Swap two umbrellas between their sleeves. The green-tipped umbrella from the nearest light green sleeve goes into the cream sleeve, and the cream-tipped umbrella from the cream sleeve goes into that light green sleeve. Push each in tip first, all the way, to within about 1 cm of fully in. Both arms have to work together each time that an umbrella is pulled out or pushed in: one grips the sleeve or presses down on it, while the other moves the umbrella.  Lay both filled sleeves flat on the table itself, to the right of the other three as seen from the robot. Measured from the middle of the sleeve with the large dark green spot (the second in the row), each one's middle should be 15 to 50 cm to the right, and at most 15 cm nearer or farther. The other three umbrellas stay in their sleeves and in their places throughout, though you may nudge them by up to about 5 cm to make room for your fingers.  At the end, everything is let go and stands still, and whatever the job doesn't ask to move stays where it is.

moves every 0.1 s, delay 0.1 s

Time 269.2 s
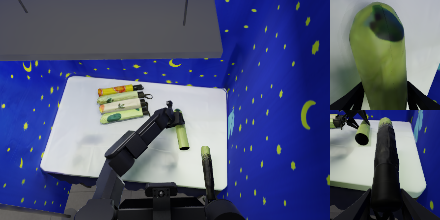C564 R555806285495533594600500506040e571753174 L523817381555583506583445503057e444763323

R500502517 L501500500500500500513
R499502531501501500490 L501500500500500500508
R498500542
R497499541503501501490
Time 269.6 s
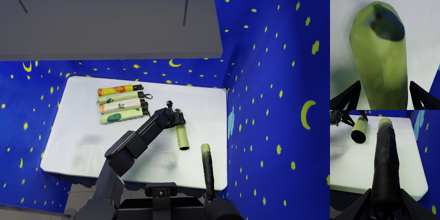C564 R556807291497536593600499504040e570758177 L522817381555583506583445503069e444763323

R497501538
R497505538500501500490
R497506540
R496504541501500500490
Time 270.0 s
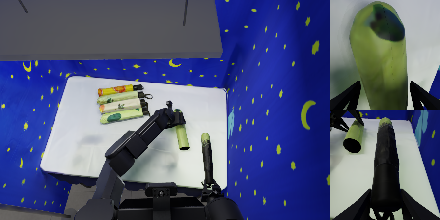C564 R555808307499536593600499502040e569773188 L522817381555583506583445503069e445763323

R496505540500500500490 Le499495503
R497505540 Le499494504
R497505541500501500490 L497500502
R497506541 L496500503
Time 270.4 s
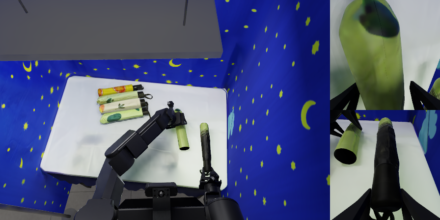C564 R555809320500537593600500501040e568783200 L524817380556583505583444503069e445762324

R496505541501501500490 L497500501
R496505541
R497506541499501500490
R497506536
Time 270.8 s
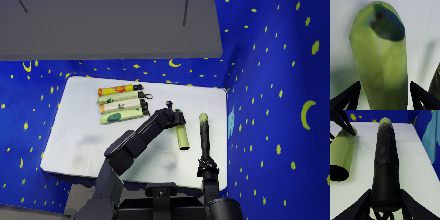C564 R554811336502538593600500498040e566792215 L522817381555583506583445503069e444762324

R497504537 L502499499
R496506538499500499490
R497505528
R496503529 L500498500
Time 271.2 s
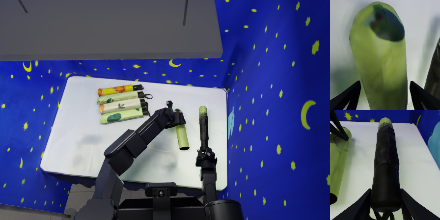C564 R554812347503538592600500497040e565797227 L523817381555583506583445503069e444762324

R497506533499500500490 L499497500
R496507540 L494488499
R496503540501501499490 L490479498
R497507525 L492471499e483490505
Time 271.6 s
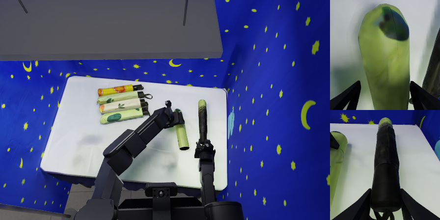C564 R553814359504538592600500496040e563799237 L520815381554584506584446505069e442761324

R497510513498500500490 L498470500
R497508506 L501474500502503500500
R497505507 L502481498
R497501508 L500486498
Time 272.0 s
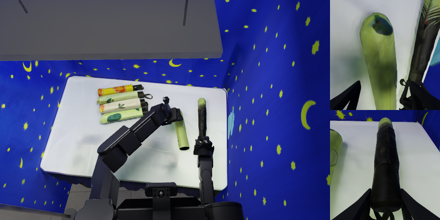C564 R553818362505540591600500495040e562800242 L518805381554584506584446504069e437757326

R497499508 L499492498
R497499508 L500493498
R497499507500499500490 L501492498
R497500507 L502490498
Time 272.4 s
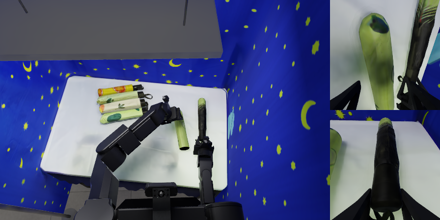C564 R553818363505540591600500495040e562800242 L517802381554584506584446504069e436756327

R497501506 L501489500
R498502506 L501490499
R498502505 L501491499
R498502505 L501494499
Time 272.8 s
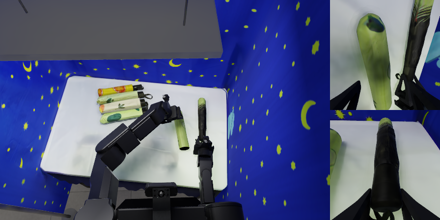C564 R553818363505540591600500495040e562800242 L517800381554584506584446504069e436755327

R498502505 L501496499
R498502505 L501498499
R498502505 L501498499
R498502504 L501498499
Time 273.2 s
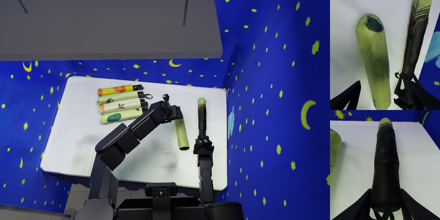C564 R553818364505540592600500495040e562800243 L517799381554584506584446504069e436755328

R498502502 L501498499
R499502500 L501498499
hold
hold
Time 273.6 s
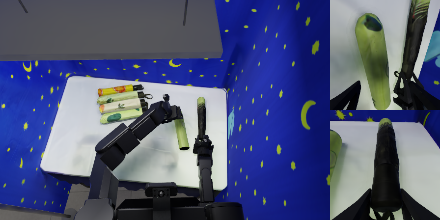C564 R552818364505540592600500495040e562801244 L518799381554584506584446503069e435755327

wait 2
L500500501501498499500e499502499
L501497505502495497500e499505497
L501494509503492495500e499509495
L501488515504487492500e499512493
